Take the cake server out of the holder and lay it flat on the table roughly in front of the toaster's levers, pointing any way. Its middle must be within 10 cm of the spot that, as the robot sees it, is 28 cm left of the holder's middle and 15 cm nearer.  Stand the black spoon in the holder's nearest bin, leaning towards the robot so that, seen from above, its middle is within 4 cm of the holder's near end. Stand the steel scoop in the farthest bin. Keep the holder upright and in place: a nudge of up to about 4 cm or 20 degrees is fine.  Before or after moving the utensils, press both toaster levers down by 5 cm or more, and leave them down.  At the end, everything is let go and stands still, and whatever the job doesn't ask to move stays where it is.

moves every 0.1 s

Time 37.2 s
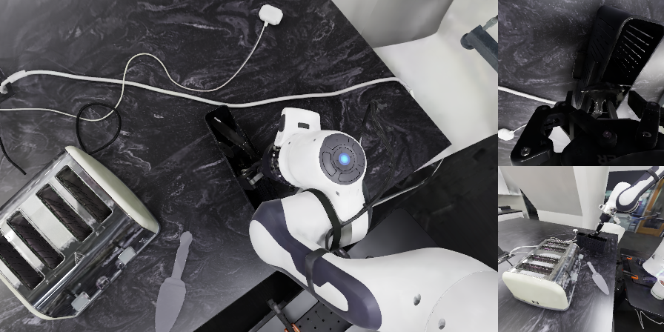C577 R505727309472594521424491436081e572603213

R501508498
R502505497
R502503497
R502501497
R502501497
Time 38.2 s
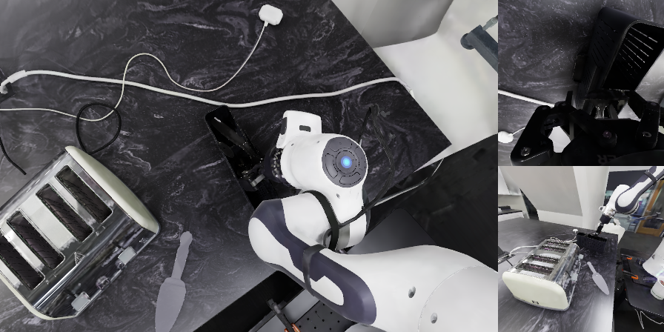C577 R505729309471593521424491435081e571604214

R500498499
R500498499
R500498499
R500498499
hold
hold
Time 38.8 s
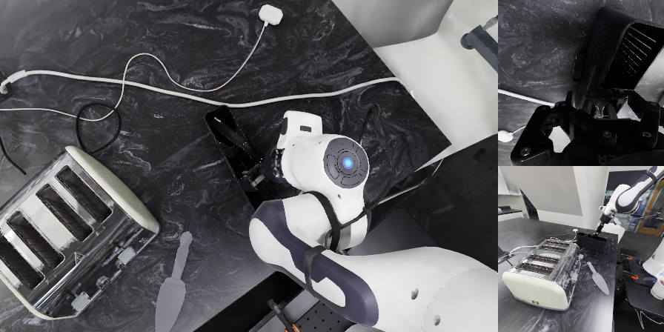C577 R505729308470593521424490435081e572604213

hold
R500501500499500500460
R500501500499500500460
R500501500499500500460
R500500500499500499460
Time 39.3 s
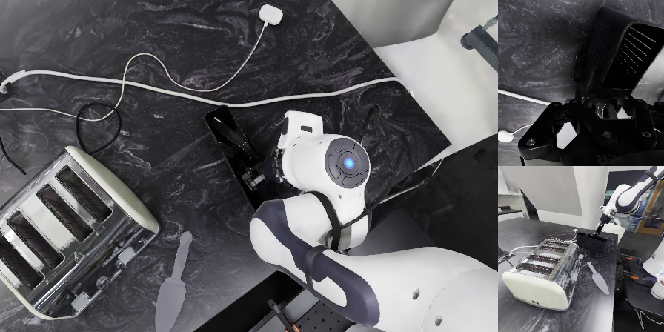C577 R505729308470593521424490436056e572604213

R499500500499500499460
R499501500499500499460
R499501500499500499460
R499501500499500499460
R499501500
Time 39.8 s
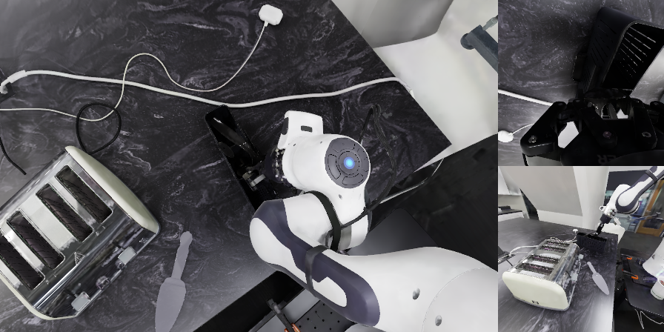C577 R505728308470593521424490435052e572604213

R499501500
R500501500
hold
R501501501
R502501501
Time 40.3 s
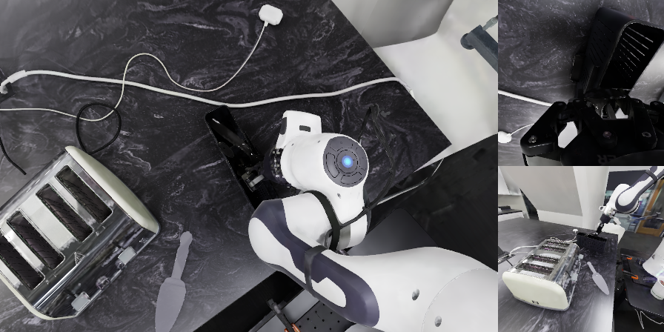C577 R505728308470593520424490435052e572604213

R502501501
R502501501
R502501501
hold
hold
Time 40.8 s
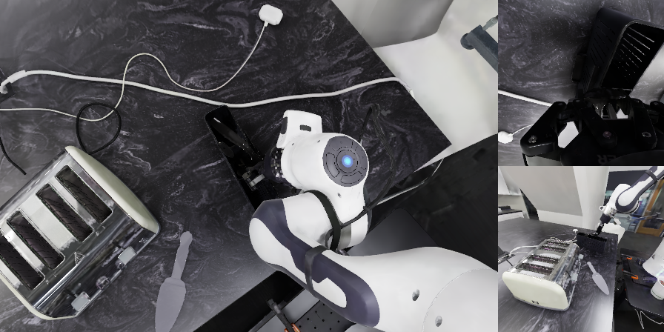C577 R505728308470593521424490436052e572604213

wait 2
R503484498498501499490
R505468495496502497490
R508452492495503496490
R508439490495504497490
R508433488496504497490
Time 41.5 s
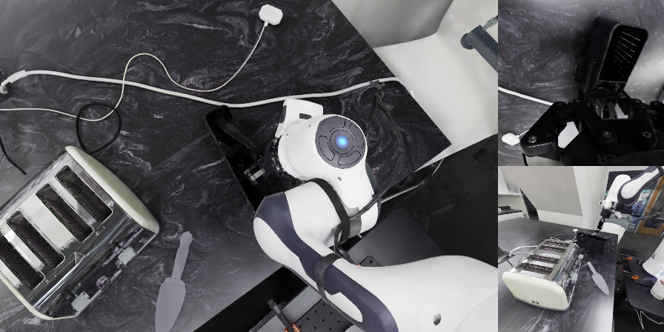C577 R508718307478596515421491439052e575604207

R509432487496504497490
R509441478495504496490
R510449471493504495490
R510464461493504494490
R510474455492504494490
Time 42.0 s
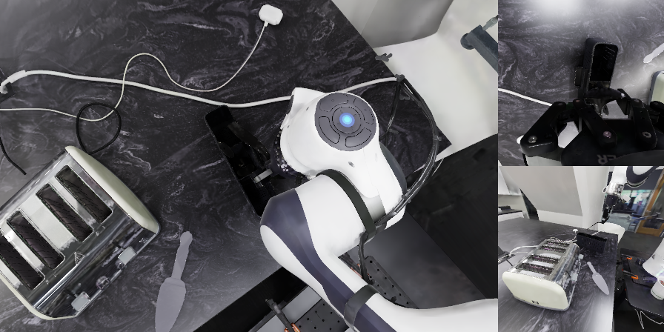C577 R512701298487599506417492445052e582605196

R508483456494504495490
R508486455494504495490
R508488455494504495490
R509490455494504496490
R506492466496502498490
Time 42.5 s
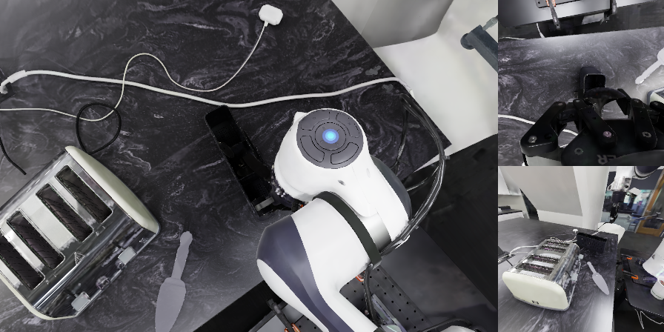C577 R516697283497600496413495451052e585607189

R505493470497502499490
R504494473498501500490
R503495474498501500490
R502495476498501500490
R501495478
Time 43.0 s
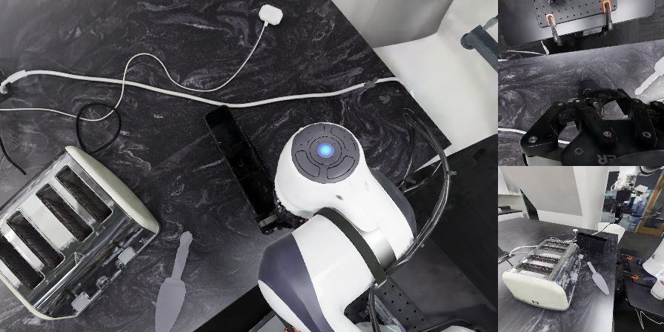C577 R519696276501600492411497454052e587609185

R499496481498500501490
R499496482
R498496483498500502490
R498496483
R497497484
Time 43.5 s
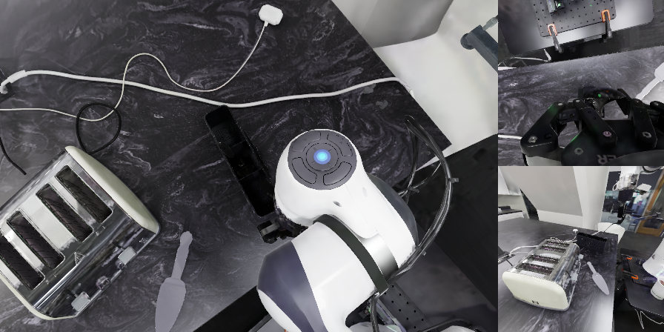C577 R520695272504599489411499455052e588609184

R495497487499499503490
R495497489500499504490
R494498490500499504490
R494498491500499504490
R494498491500499504490
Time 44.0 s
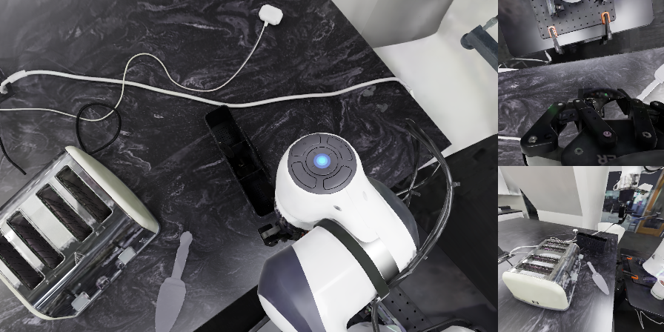C577 R521695271505599489410499455052e589610183

R494498492500499504490
R494498494500499504490
R496499496
R497500499
R497501500
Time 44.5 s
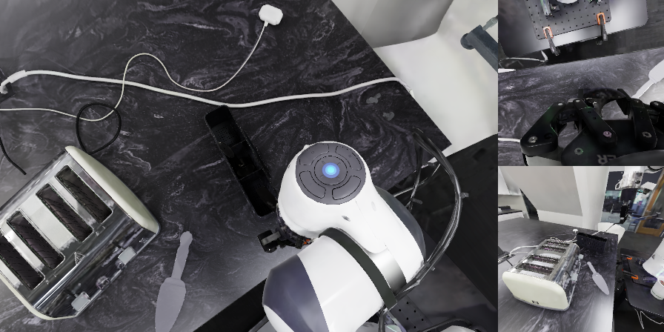C577 R520694268501599489410497456052e591611180

R498501502
R498501503
R498501503
R498501503
R499501503
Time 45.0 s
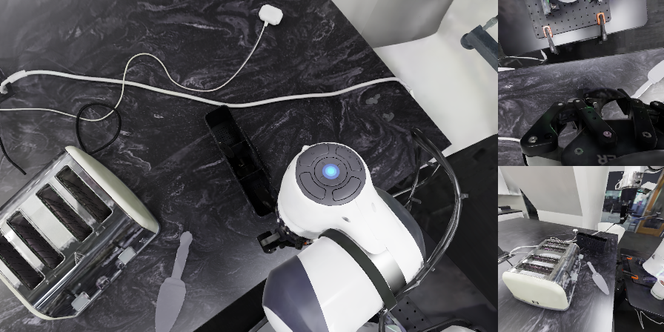C577 R519694268501599490411496455052e591611180

R499501502
R499501502
R499501501
R499501501
hold
hold
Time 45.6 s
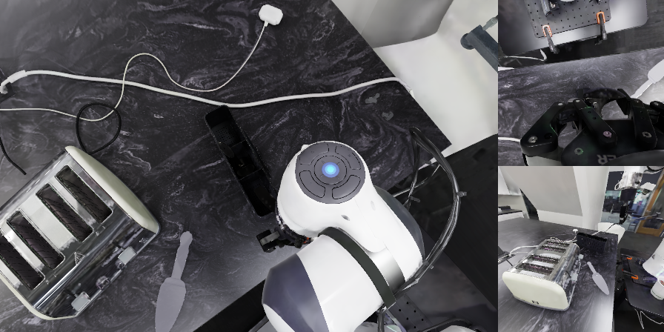C577 R519695269501599489411496455052e591611181

hold
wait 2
R498513504
R496528508
R496535508
R496543508
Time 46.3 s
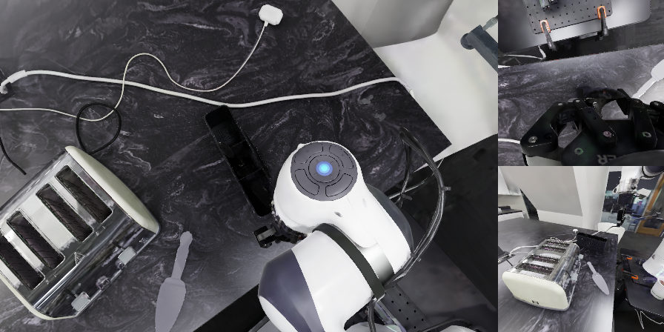C577 R518699271500600490411496455052e589610183

R496546509
R496541508
R497539507
R497534506
R497530505
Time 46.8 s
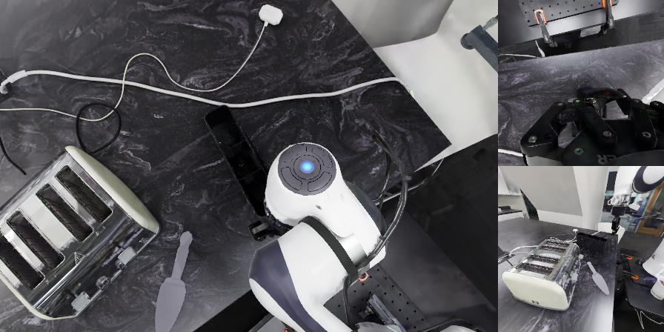C577 R516714274501599490411496455052e583606190

R497526504
R498522503
R499514501
R499512500
R499510500
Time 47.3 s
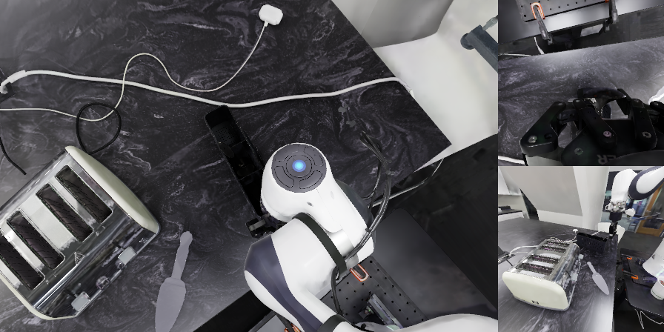C577 R515722276501599489411496455052e579605196

R499510500
R500511499
R500511499
R500507498
R500504498
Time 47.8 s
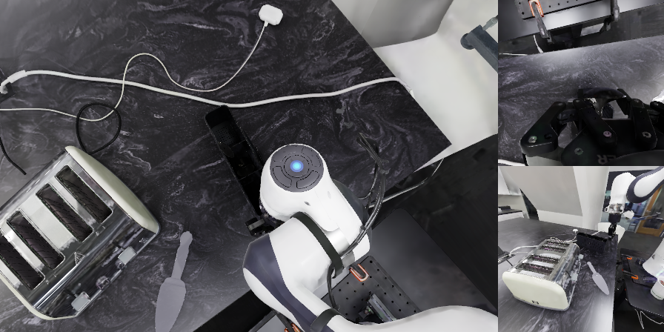C577 R515725277501599489411496455052e577604198

R500501498
R500500498
R500499498499499500528
R500498498499499500528
R500498498499499500528
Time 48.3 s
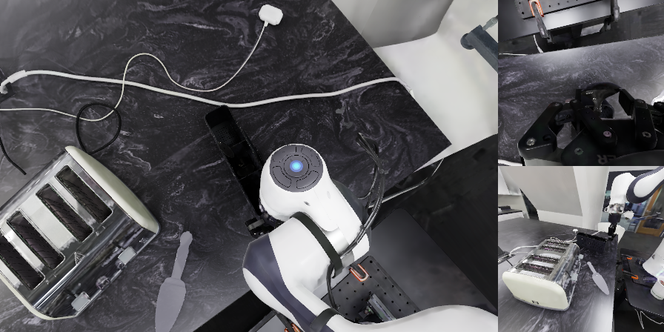C577 R515725277501599489411496455063e577604198

R500498498499499500521
R500498498499499500513
R500498498
R500498498
R501499498
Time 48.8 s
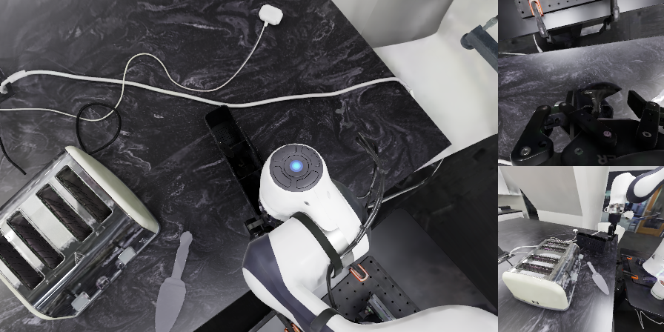C577 R514725277501599489411496454080e577604198

R501499498
R501499498
R501499498
R501499499
hold
hold
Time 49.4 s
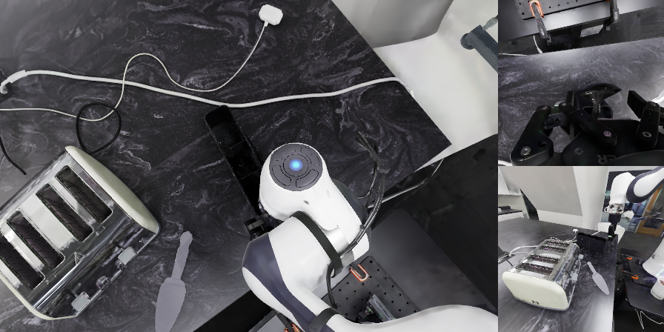C577 R515725276501599489411496454080e577604198

hold
hold
R495482510
R489463520
R483462532502500500500
R479469539503499501500
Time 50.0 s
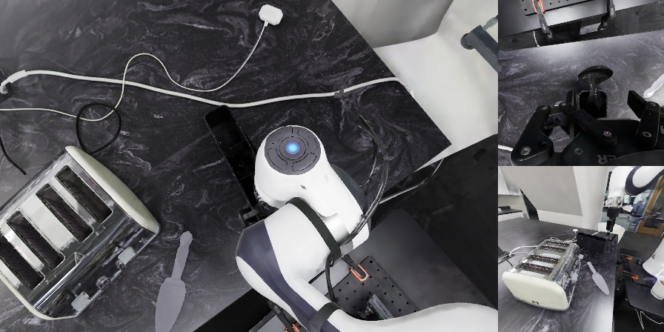C577 R512717280501599489411496454080e577604198

R481482538503499500500
R480495541502498499500
R479502544502498498500
R477504547503497498500
R475505550504497498500
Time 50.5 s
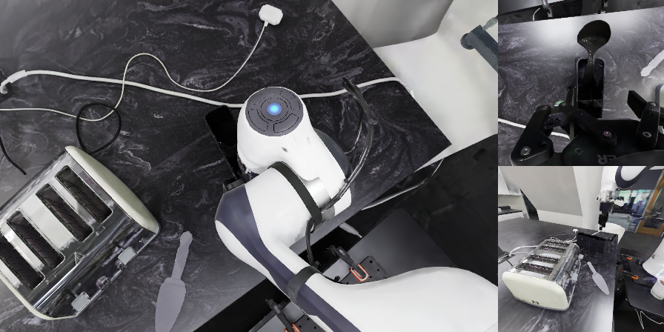C577 R504711294499600493412496452080e570603207

R474505552505497499500
R475506552505497499500
R481506542505498499500
R483506538505498499500
R485505534505498499500
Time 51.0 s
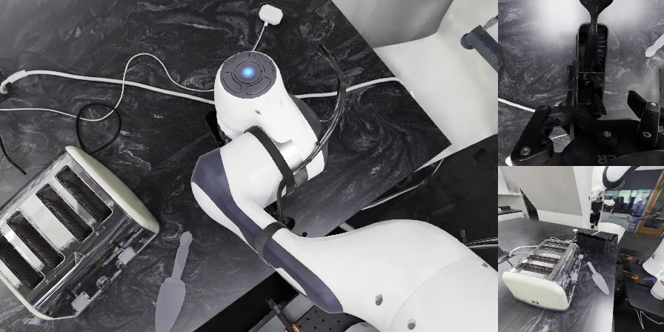C577 R497711307499600495413497450080e562604217

R487504531505498499500
R488504528505498499500
R490504525505499499500
R492504523505499499500
R493504521505499499500
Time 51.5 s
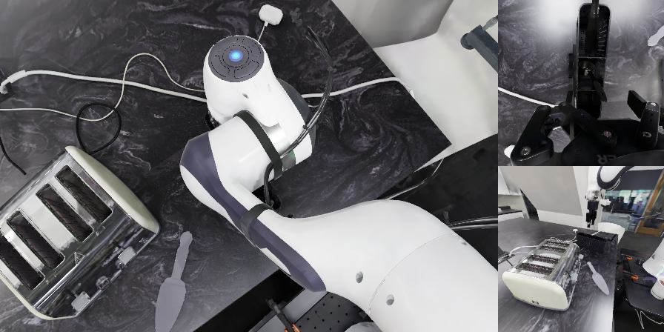C577 R494711313499600496414498449080e558605221

R493504521505499499500
R494505520505498499500
R494505520505498499500
R496505517504498499500
R497505514504499499500
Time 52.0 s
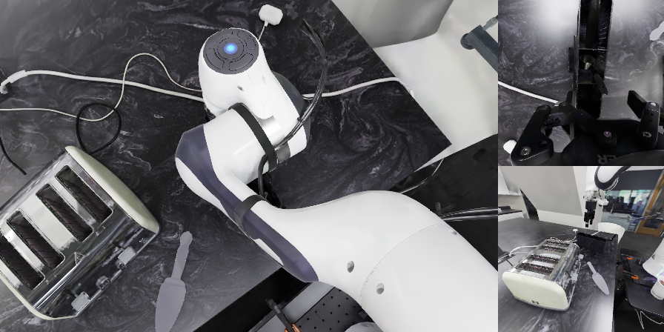C577 R492711316499600497414498449080e557606223

R498504512504499499500
R499504511504499499500
R499504510504499499500
R499504510504499499500
R499504508503499499500
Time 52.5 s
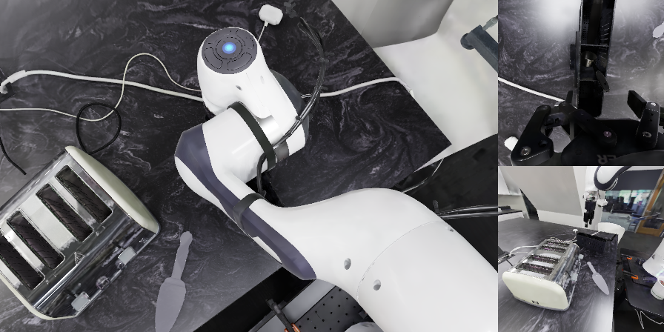C577 R492711318499600499415499448080e556606224

R499503506
R499502503
hold
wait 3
R500512498
R501524498
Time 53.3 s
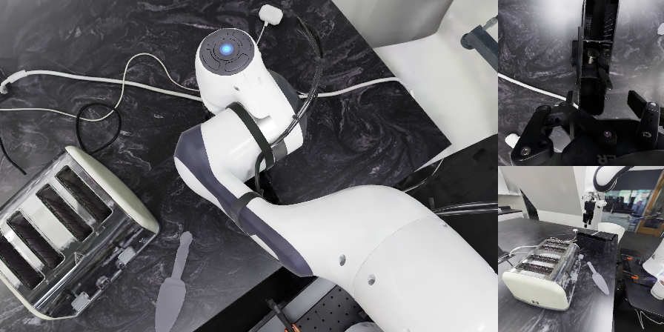C577 R491713320500600501415500447080e555606225

R501525498
R502528496
R502526496
R502523496
R502520495
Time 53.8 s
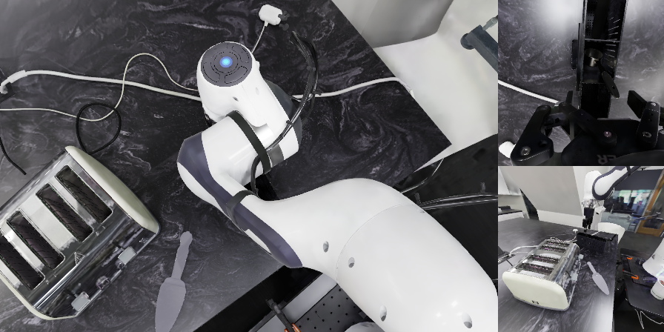C577 R491722320501600501415501447080e553608228

R502515495
R502512495
R502511496
R502511496
R502511496
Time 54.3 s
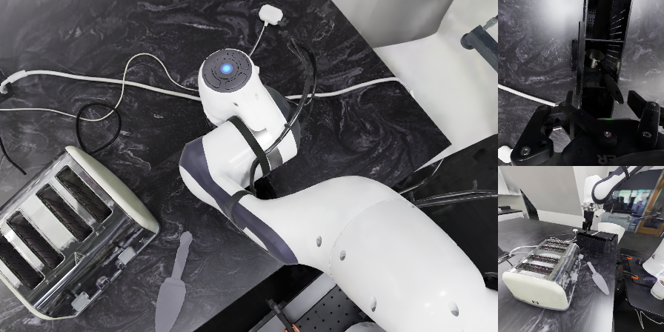C577 R492726320501600501415501447080e551608230

R502508495499501500485
R502505495499501500485
R502503496499501501487
R502502496
R501502496
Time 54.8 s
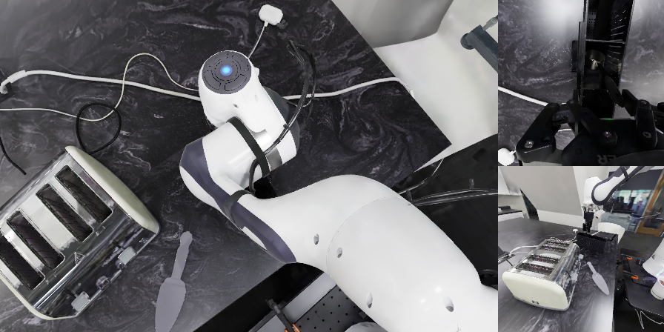C577 R492727320501600501415501447065e551608230

R501502496
R501501497
R501500497
R500499498
R500498499
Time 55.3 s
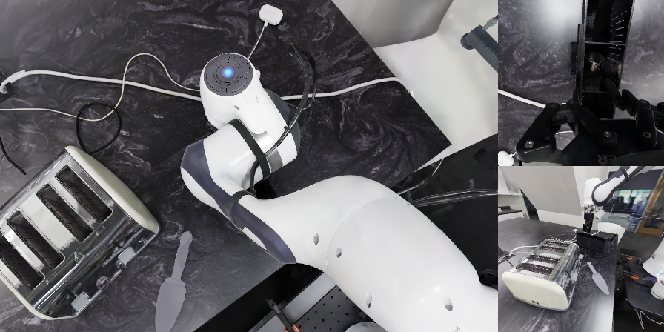C577 R492728319501600500415500448065e551608230

R501497499
R501497499500500500481
R501496499500500500481
R501496498500499500465
R502496498500499500474
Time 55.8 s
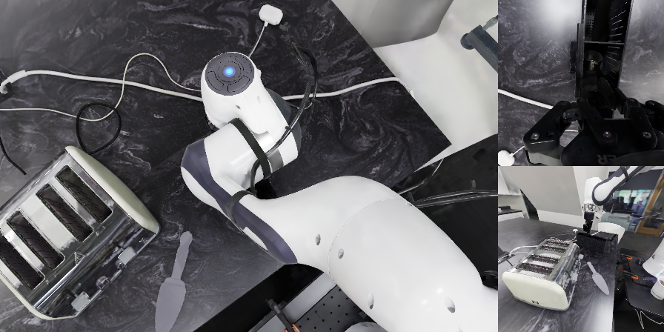C577 R492727319500600500414500448039e551608230

R502497497500499500460
R502497497500499499465
R502498498500499499474
R501499498500499499482
R501499498500499499482
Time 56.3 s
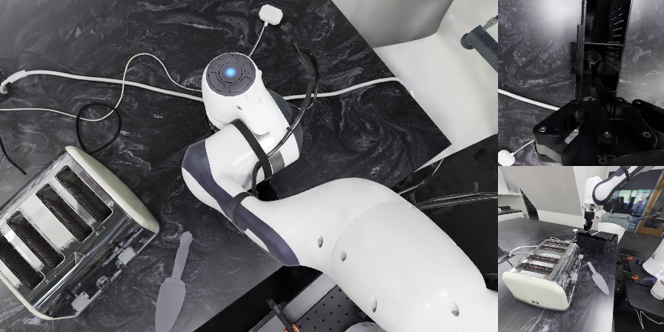C577 R492727319500600500414500448017e552608229

R501499499500499499482
R501499499
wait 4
R501479498
R501459498
R500441498
R499431499
R499429499
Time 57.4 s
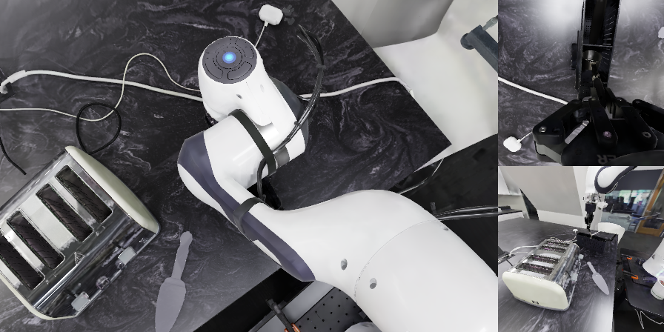C577 R492711318500600501415500447017e556606224

R499432499
R493450510499502499490
R487467520499503499490
R481489532499504499490
R479504537498504498490
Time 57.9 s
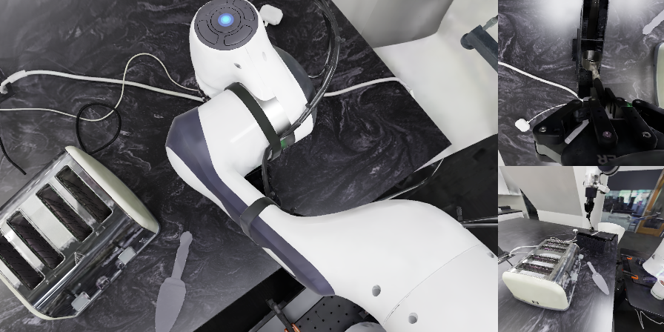C577 R491693319499600502415500447017e559605220

R478513539498505498490
R483513532498504498490
R484511529498504499490
R486508526498504499490
R487506524498504500490
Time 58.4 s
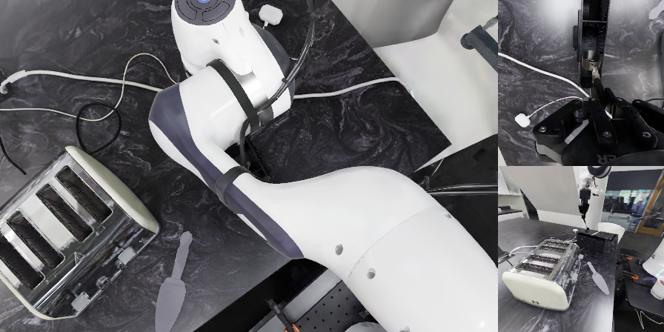C577 R486696329500600502414501449017e552608229

R488505521498504500490
R488506519497503500490
R488506517497503500490
R488506517497503500490
R488506516497503500490
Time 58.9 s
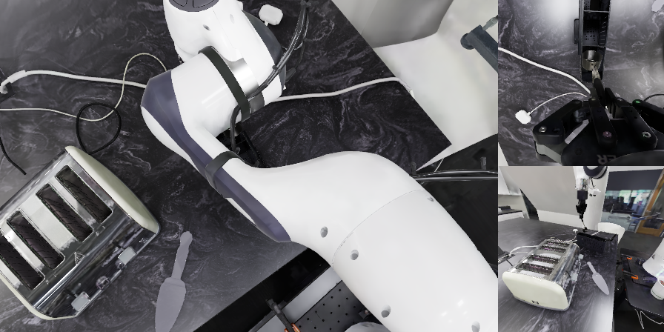C577 R484697333501600502414502449017e550609232

R489506515497504501490
R491506512498504501490
R492505510498503501490
R492505508497503501490
R493504507498503501490
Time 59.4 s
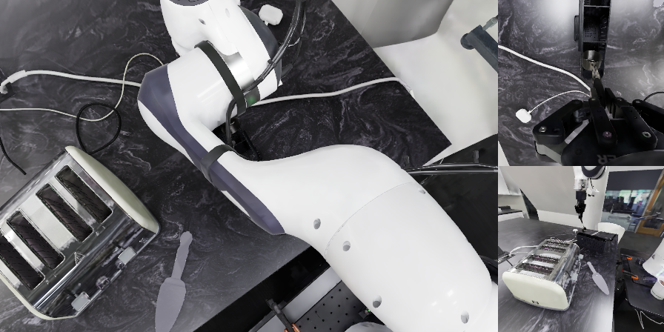C577 R483697335501600502413502450017e548610234

R493504507497503501490
R493505506497503501490
R494504506498502501490
R495504505
R497502502
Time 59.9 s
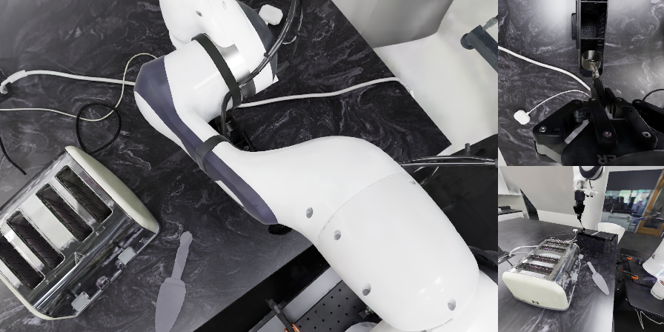C577 R482699337501600501412501452017e546612236

hold
R500498499
R501498498
R501499498
R501499498
R501499498
R501499498
R501499498
R501499498
R501499498
R502499498
R501500498
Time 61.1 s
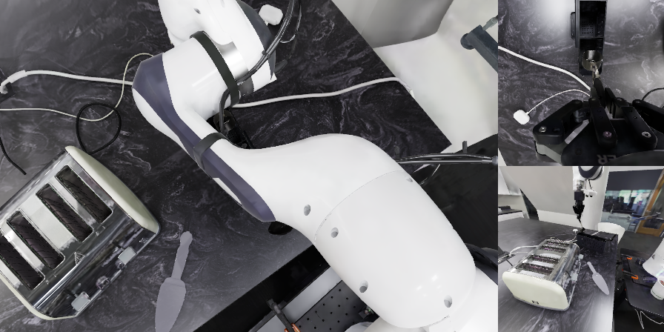C577 R481698337500600500412501452017e546612237

R502500498
R502501498
R501501498
hold
hold
